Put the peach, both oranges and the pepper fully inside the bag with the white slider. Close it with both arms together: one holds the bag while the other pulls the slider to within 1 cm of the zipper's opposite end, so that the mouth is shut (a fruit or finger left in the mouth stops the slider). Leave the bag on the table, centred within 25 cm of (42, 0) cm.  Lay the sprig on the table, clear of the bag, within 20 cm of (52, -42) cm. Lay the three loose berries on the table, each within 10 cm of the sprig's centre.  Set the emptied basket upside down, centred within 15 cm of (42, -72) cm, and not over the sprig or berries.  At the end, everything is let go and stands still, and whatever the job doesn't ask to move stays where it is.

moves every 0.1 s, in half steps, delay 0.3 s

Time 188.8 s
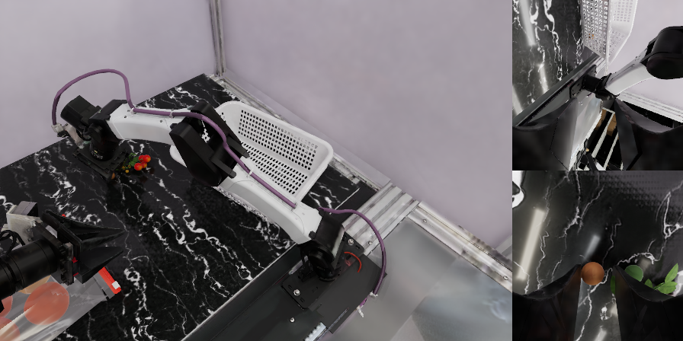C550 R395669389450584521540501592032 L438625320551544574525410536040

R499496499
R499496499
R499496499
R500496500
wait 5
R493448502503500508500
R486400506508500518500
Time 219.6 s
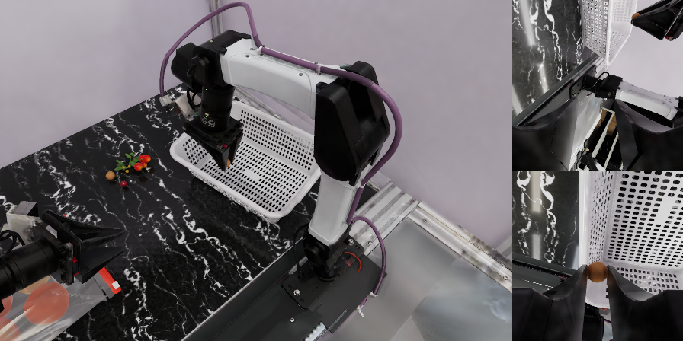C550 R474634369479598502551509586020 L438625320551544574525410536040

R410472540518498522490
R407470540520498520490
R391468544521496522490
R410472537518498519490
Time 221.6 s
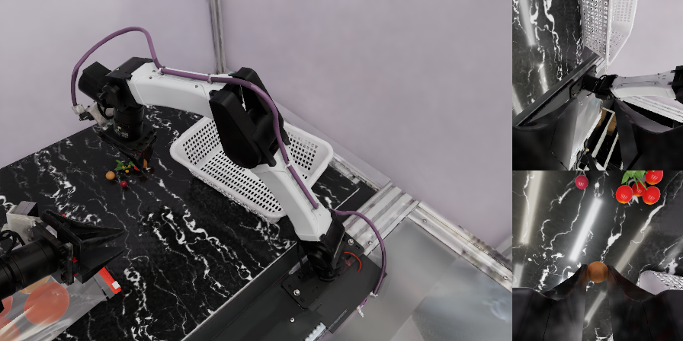C550 R424648380467593512540502592020 L438625320551544574525410536040

R455524524507500507490
R457512524509500511490
R458502526511502515490
R460492526509502516490
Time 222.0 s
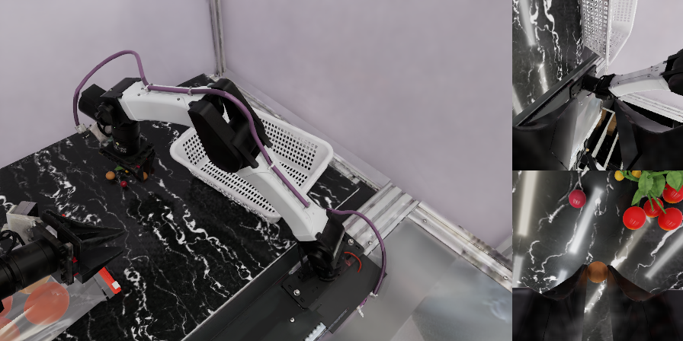C550 R421662380473596509539503592020 L438625320551544574525410536040

R466500523509502514490
R473508518506500511490
R480512517506500508490
R482514514505500507490
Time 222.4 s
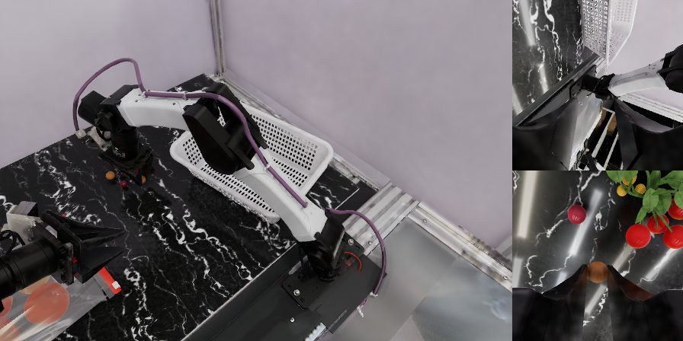C550 R418665381471595510540502592020 L438625320551544574525410536040

R482512514505500507490
R482510514505500507490
R484510515505500507490
R484506515505500507490
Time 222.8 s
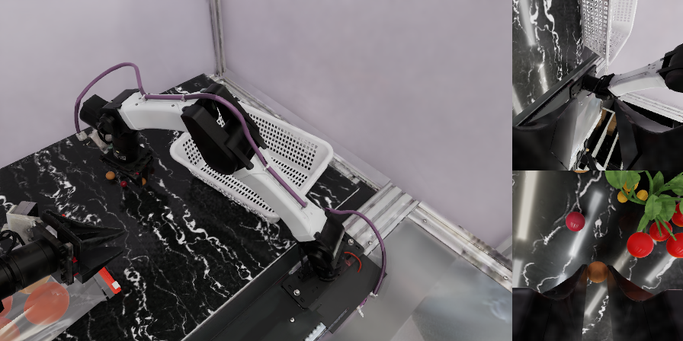C550 R418668381471595510540502592020 L438625320551544574525410536040

R485502514505500507490
R486498512504500504490
R488498511504500504490
R488498511504500504490
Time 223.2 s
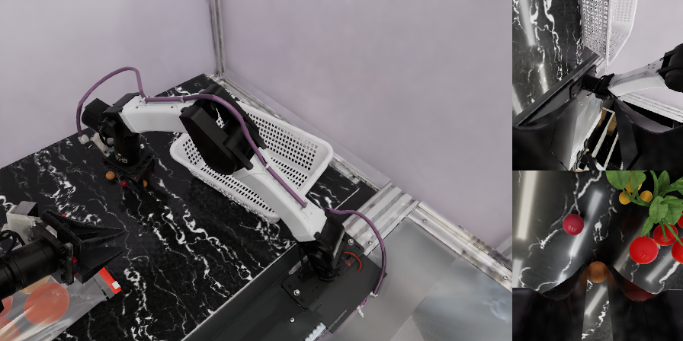C550 R418670381471595510540502592020 L438625320551544574525410536040

R488498511504500504514
R486498512504500504514
R488498511504500504512
R486496512503500505500
R488494511503500505500
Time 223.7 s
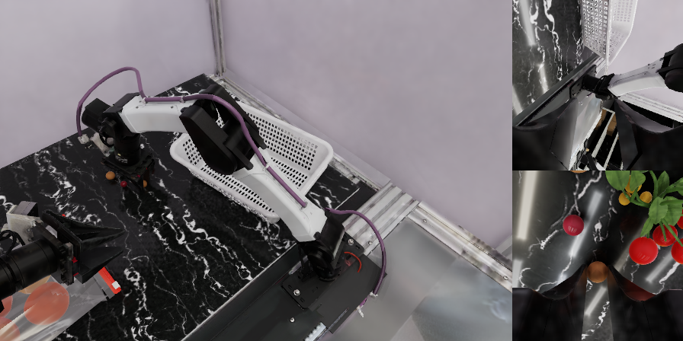C550 R418670381471595510540502592031 L438625320551544574525410536040

R489494509
R492494509
R493494507
R495494506
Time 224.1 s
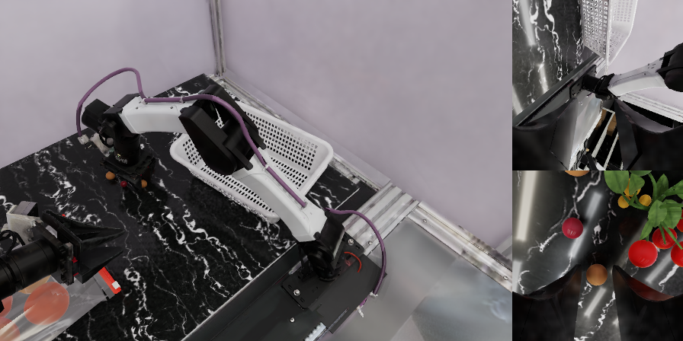C550 R418670382471595511540502592032 L438625320551544574525410536040

R497494506
R500496503
R501496501
R501496499
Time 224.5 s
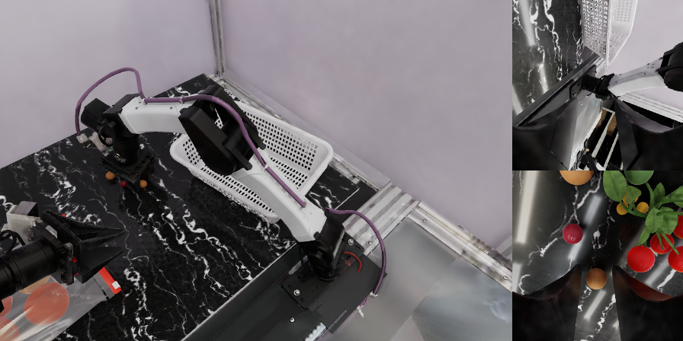C550 R417670382470595512540502592032 L438625320551544574525410536040

R501496499
R501496499
R501496499
R501496499
R501496499
R501496499
R501496499
R499466501503500505500
R496436504506500511500
R493408505509500516500
R493408505509500516500
R503392503510500519500
R514392502509500516500
R525392499508500515500
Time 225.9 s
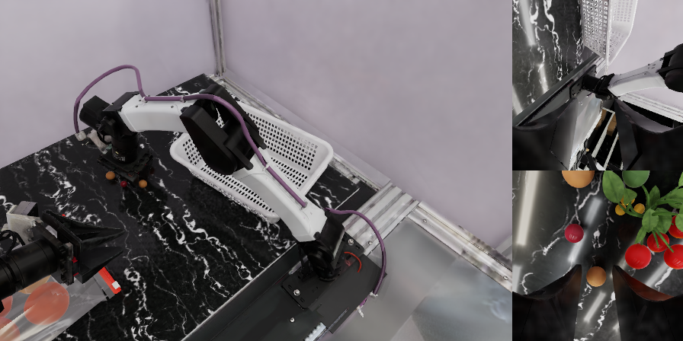C550 R416667383467594513540501592032 L438625320551544574525410536040

R521418500506500511500
R533420500505500510500
R541424496503502508500
R551418494505502507500
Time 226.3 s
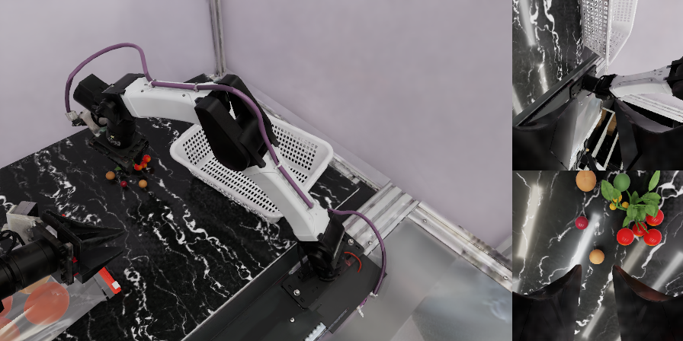C550 R415650383457589518539500592032 L438625320551544574525410536040

R558406490506504511500
R562400488509504514500
R566408484509506514500
R569416484509508514500 L517508520507500495500
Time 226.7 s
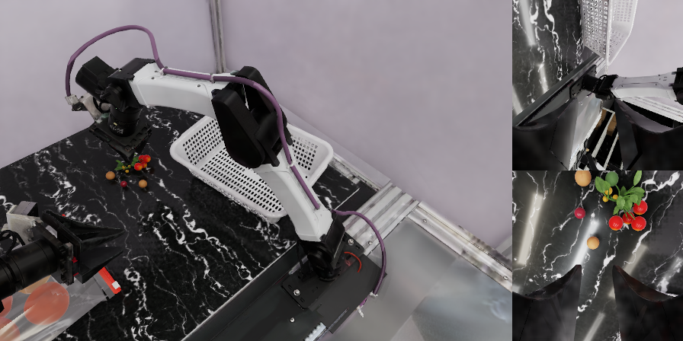C550 R419642383454587520540500592032 L438625320551544574525410536040

R571426483508510512500 L535518539512500492500
R574434486508512512500 L551528560518500486500
R552452493506510511500 L538528548512498489500
R552452493506512511505 L534520555516494488500
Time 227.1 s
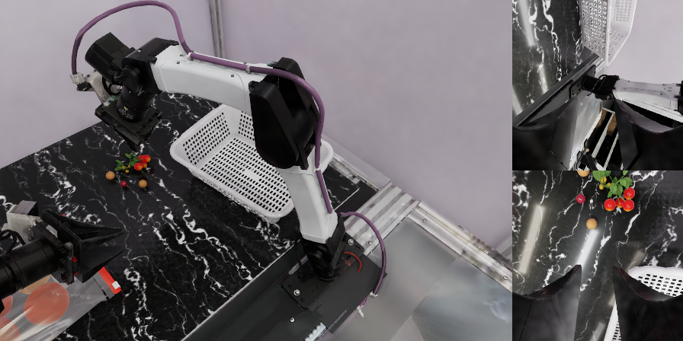C550 R429627379448582524541499591032 L439625321553541574524409534040

R556452491508514512505 L532506561522492487500
R569450486508516512500 L544510571528494487500
R555454493508514512500 L534514555519494488500
R555446493509514514500 L534512555519492488500
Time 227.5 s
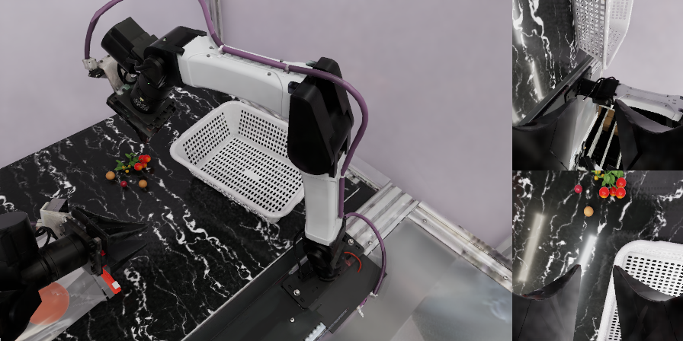C550 R437619377445579528544499590035 L446631327556537575520407531040

R558450490508516512500 L533504559523492486500
R570456485506516508500 L545506570527492484500
R556466491505514507500 L536502556522494487500
R560462490505514507500 L532490563525492487500
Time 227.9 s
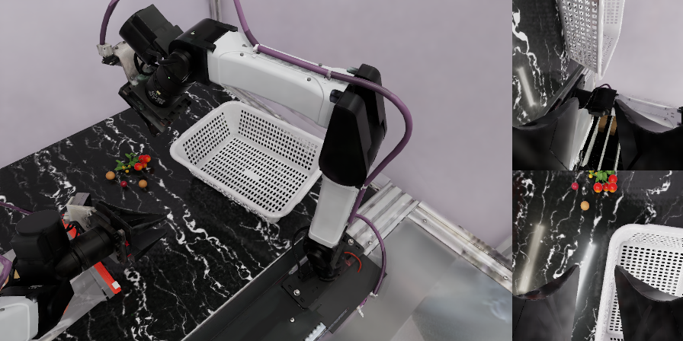C550 R445611375442574533547498588036 L452635335557529577515404524040

R565466488503516505500 L532470572530492487500
R577466483503518505500 L541472586533492487500
R563474487502514504500 L533484565525494490500
R566468487503514505506 L533494559518494492500
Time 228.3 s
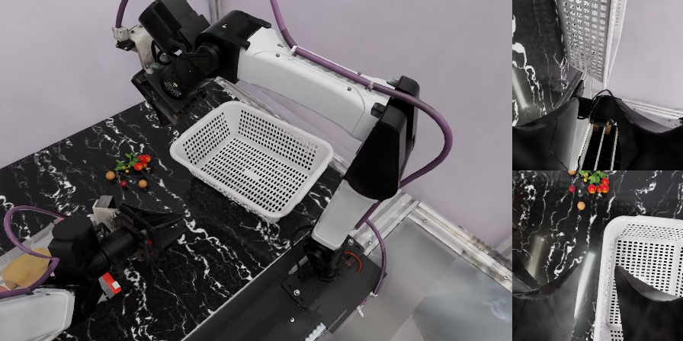C550 R452602373438568539551497586036 L459642341559523578511403521040

R566470487503516505506 L530494565517492493500
R573466485503516505500 L537496579517492493500
R559474488502514504500 L530498562512494495500
R562468488503514505500 L516496536507494495500
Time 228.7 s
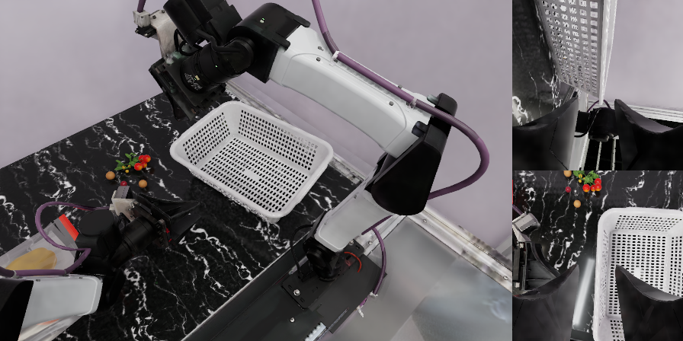C550 R462594370437563544555497583042 L466644350559514580507401512040

R563464487503516505500 L500486518505494497500
R570454485503516508500 L494478516507494495500
R558456490503514508500 L495478514507494498500
R562450488506514511500 L495478514508494497500
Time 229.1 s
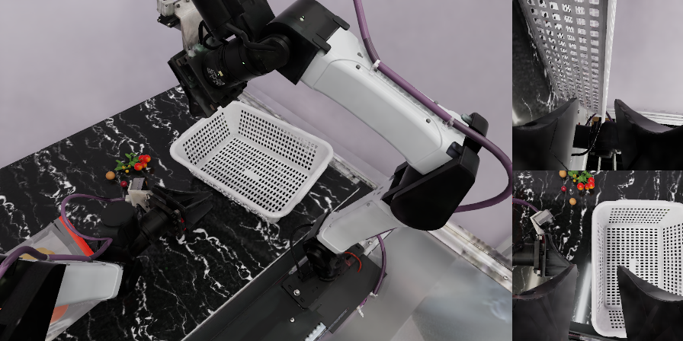C550 R470590367436560548559497581042 L470647356559512580506401511040

R562454485505514510500 L495480514507494498500
R569452484505516510500 L496484510505496497500
R555460490505514507500 L499492504
R557458487503514508506
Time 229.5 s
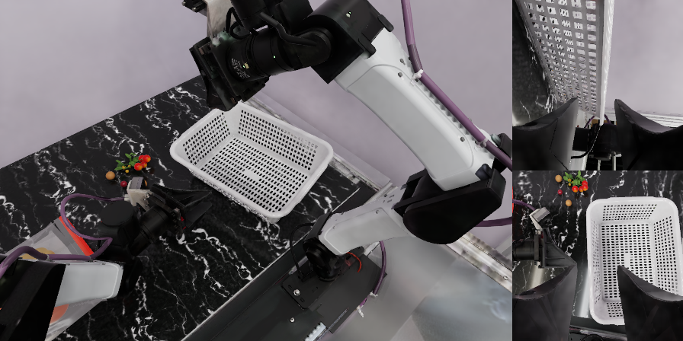C550 R479582364436555553562498578042 L470646357558511581506401510040

R560458487503514508506
R566454487503516508500 L501504499
R552464487502512507500 L501506499
R542472486500508506500 L501506499
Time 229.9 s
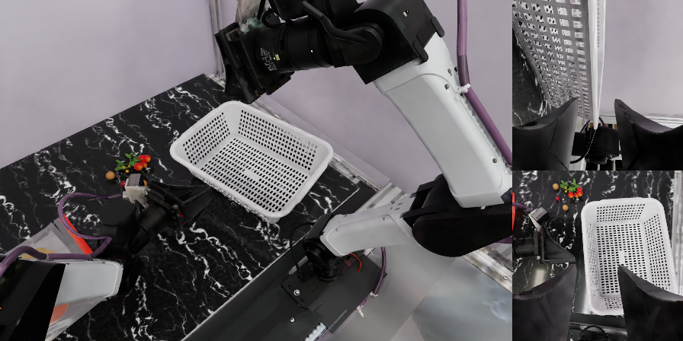C550 R489573361435549559567498574047 L470643358557508582504400507040

R536478487500506503500 L501506499
R529480489500504503500 L501506499
R523482489 L501506499
R518486489499500501500 L501506499
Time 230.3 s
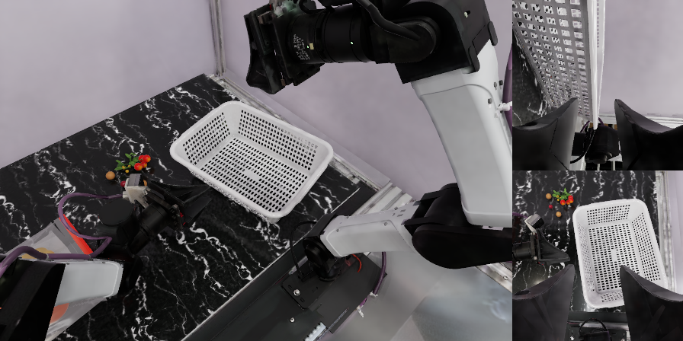C550 R498567360438544565573500569047 L470643358556508582504400507040

R514488491 L501506499
R508490488499496501500 L501506499
R505492491 L501504499
R505494494499496501500
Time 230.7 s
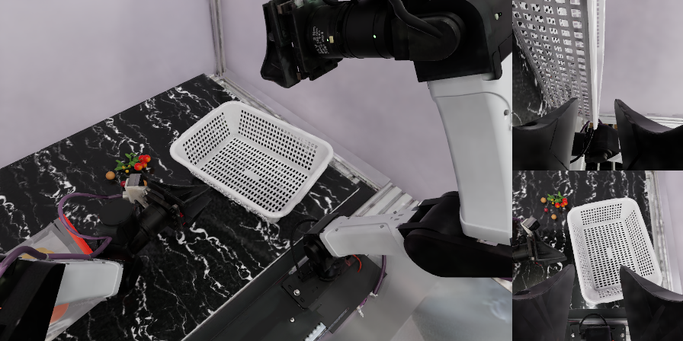C550 R503563359440542568575500566047 L470643358556508582504400507040

R503492494
R497494495500494500500
R490496493500490500500
R486500495500488500500
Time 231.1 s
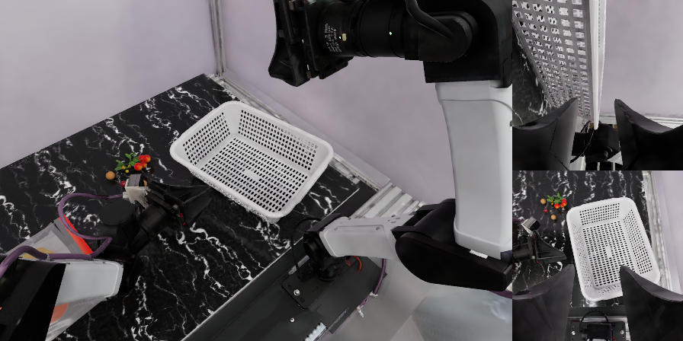C550 R506562358442541570577501564047 L470644358556508582504400507040

R490500502
R490500502
R489500501
R490500502
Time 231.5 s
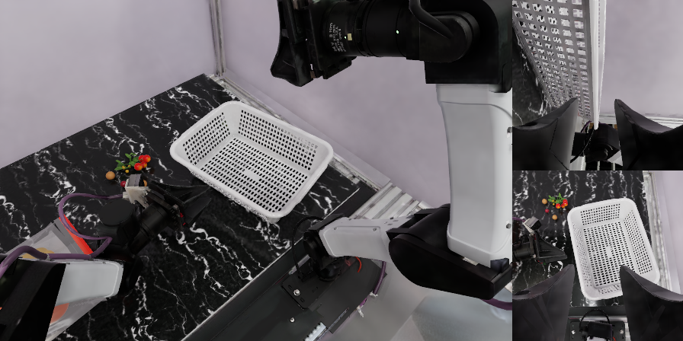C550 R506561357440540569576501565047 L470644358556508582504400507040

R495500506
R495502506
R497500506
R499500504
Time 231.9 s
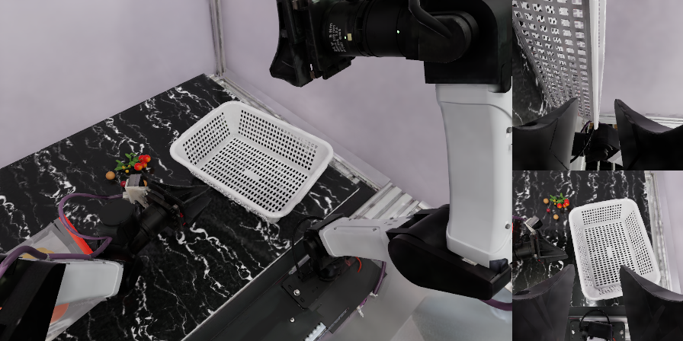C550 R505561356438540568574501567047 L470644358557508582504400507040

hold
hold
hold
L511500515
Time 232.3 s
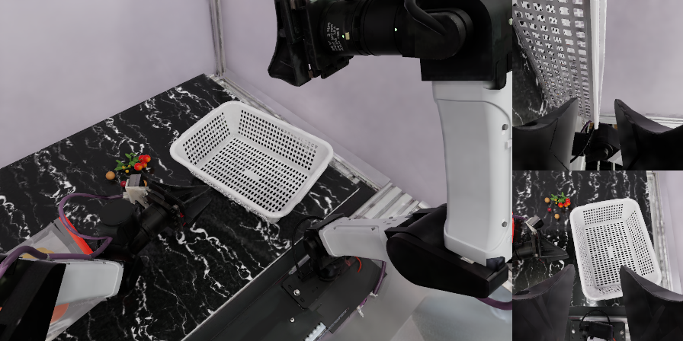C550 R504562357438541567574501567047 L470644358557509582504400508040

L520502526
L521500530
L520502531
L514504529
L509502529
L507502525
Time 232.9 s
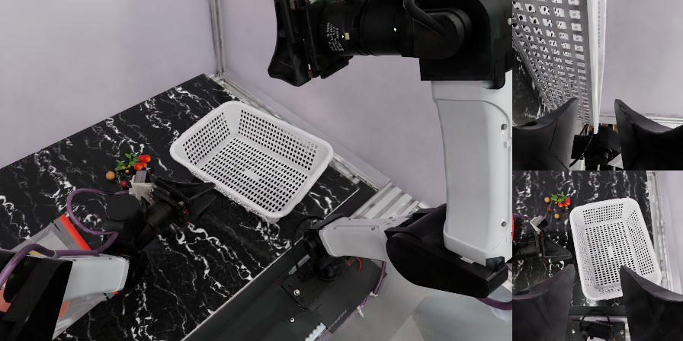C550 R504562357438541567574501567047 L473644361558509581504400507040

L507502522
L508500521
L508500524
L508500524
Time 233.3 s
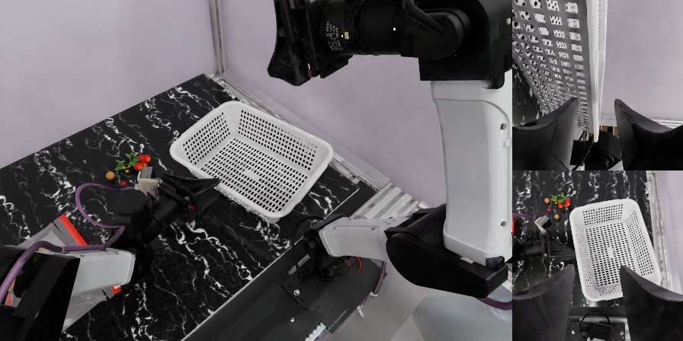C550 R504562357438541567574501567047 L475644363558509581505400508040

L505500518
L499500513
L498500509
L498498509
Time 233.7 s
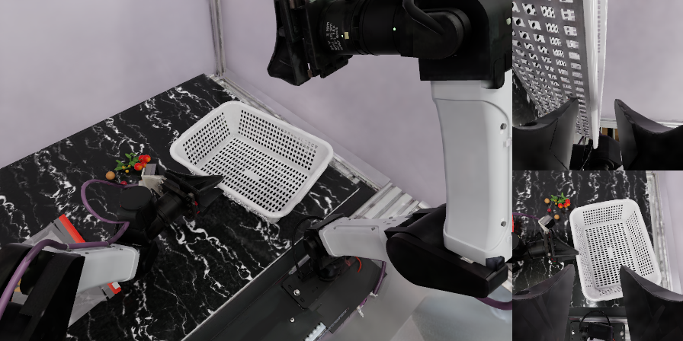C550 R504562357438541567574501567047 L477644366558509581505400508040

L498498509500498500460
L498498509501498501460
L499498507503498500473
L497498506501498499493
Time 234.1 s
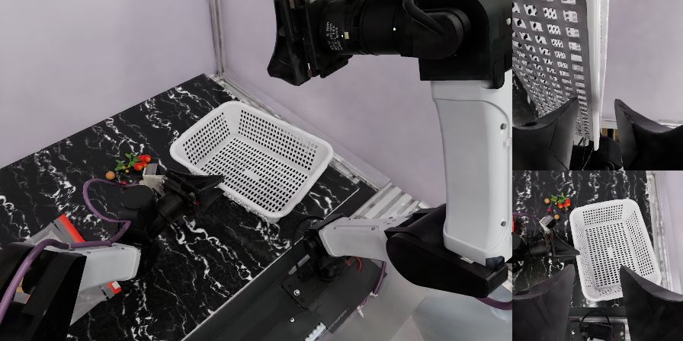C550 R504562357438541567574501567047 L477645366558510581505400508034

L497498503501498499493
L497498503501500499493
L496498502
L496498502
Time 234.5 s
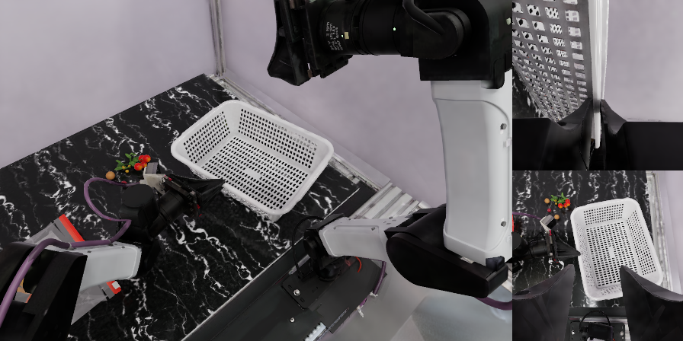C550 R504562357438541567574501567047 L477645367557510581505400508009

hold
L497498500
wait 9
L499454504504500498493
L495412509508500497493
L494372513513500498493
L492334517518500498493
L492344512518500498493
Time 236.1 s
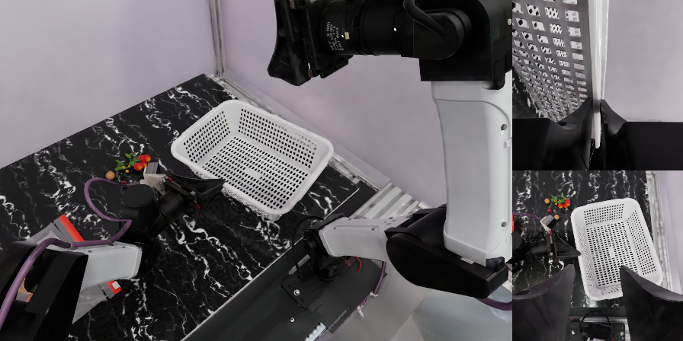C550 R504562357438541567574501567047 L477645367557509581505400508009

L486344512524500506493
L484348512533502514493
L484352515540504525493
L482344517550506534493
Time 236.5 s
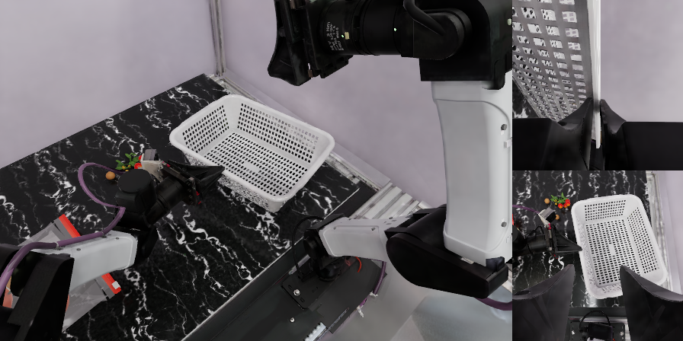C550 R504562357438541567574501567047 L477634370557508582504400507008

L488356505547506529493
L489356503551506533493
L489360501553508537493
L489358506556508545493
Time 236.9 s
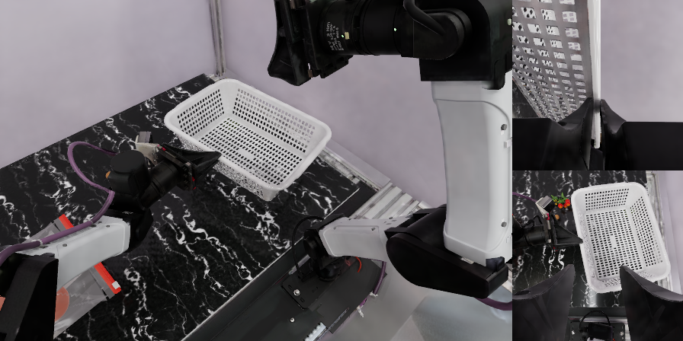C550 R504562357438541567574501567047 L475628374557509582513401502008

L484350509561508549493
L482356508564508552493
L482368502564508552493
L484384499561508552493
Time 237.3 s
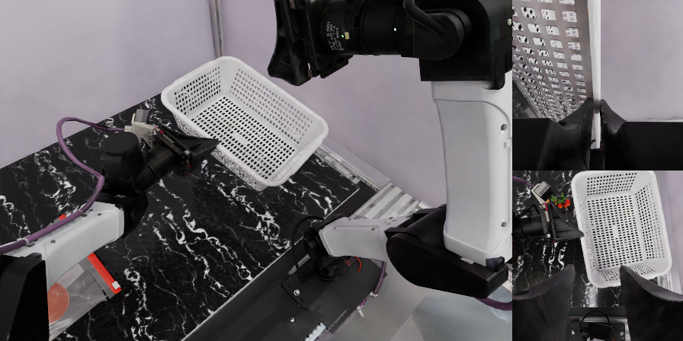C550 R504562357438541567574501567047 L475621377558507581527405489008

L488398495560508553493
L490408493560508553493
L490412493562508553493
L488416495562506553493
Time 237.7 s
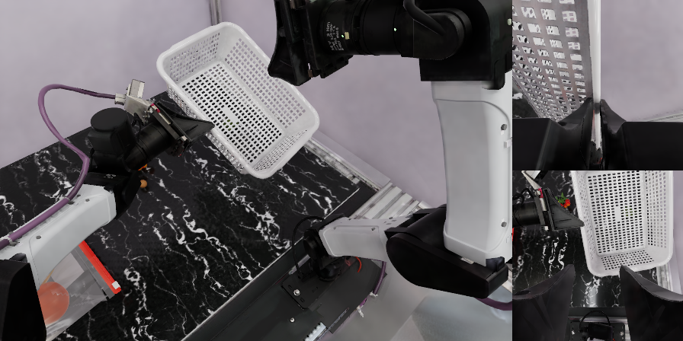C550 R504562357438541567574501567047 L473612380560504580548418468008

L488418495562506553493
L490418496564506552493
L490418496565506553493
L491418495565506553493
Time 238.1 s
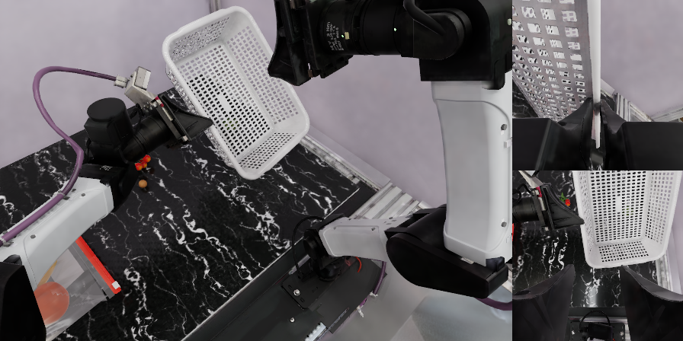C550 R504562357438541567574501567047 L472611381562504578561434455008

L491420495565506553493
L494420495565506553493
L495418493567506554493
L498416493568506553493
